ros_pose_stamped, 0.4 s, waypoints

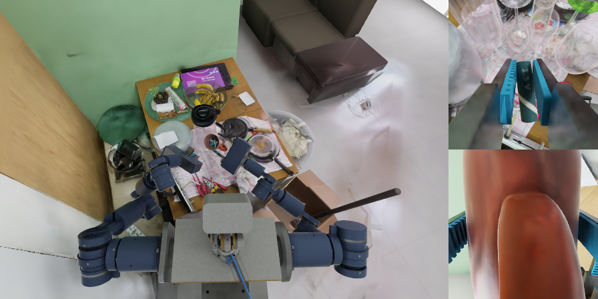R 505 26 319, 64 77 -1, -60 49 -64, 74. L 438 127 298, 50 -36 -79, -58 -81 1, 14. Camera -85 18 1288, 49 -3 -87, -2 -100 2
right_pose: {position: {x: 0.5054, y: 0.0259, z: 0.3185}, orientation: {x: -0.501, y: 0.502, z: 0.067, w: 0.701}}
right_gripper: {position: 0.0743}
left_pose: {position: {x: 0.4380, y: 0.1269, z: 0.2981}, orientation: {x: 0.901, y: -0.286, z: 0.309, w: 0.103}}
left_gripper: {position: 0.0136}

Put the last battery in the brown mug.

right_pose: {position: {x: 0.5053, y: 0.0260, z: 0.3187}, orientation: {x: -0.501, y: 0.502, z: 0.067, w: 0.702}}
right_gripper: {position: 0.0330}
left_pose: {position: {x: 0.4594, y: 0.0730, z: 0.3708}, orientation: {x: 0.885, y: -0.318, z: 0.321, w: 0.117}}
left_gripper: {position: 0.0000}
